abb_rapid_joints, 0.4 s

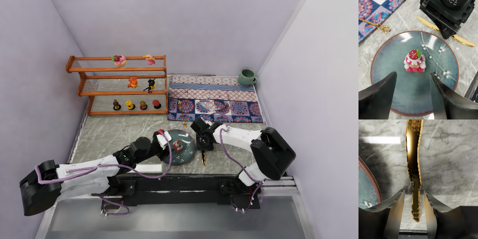R joints 41 90 45 -35 9 40, 194 -142 18, 24 0 -97, 1 -100 0, 33. L joints -57 60 19 21 -1 3, 180 36 123, 53 -78 -34, -84 -55 -4, 54. Camera -122 8 859, 52 -2 -86, -2 -100 2
T_ROB_R: MoveAbsJ [40.5,89.6,44.8,-34.5,9.2,40.1], vmax, fine, tool0;
T_ROB_R: g_MoveTo 32.5;
T_ROB_L: MoveAbsJ [-57.1,60.3,18.6,21.3,-1.0,2.5], vmax, fine, tool0;
T_ROB_L: g_MoveTo 54.0;

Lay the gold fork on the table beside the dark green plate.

T_ROB_R: MoveAbsJ [40.4,86.8,50.9,-43.7,9.0,39.9], vmax, fine, tool0;
T_ROB_R: g_MoveTo 32.1;
T_ROB_L: MoveAbsJ [-50.5,51.4,21.4,7.9,-2.4,1.3], vmax, fine, tool0;
T_ROB_L: g_MoveTo 54.4;
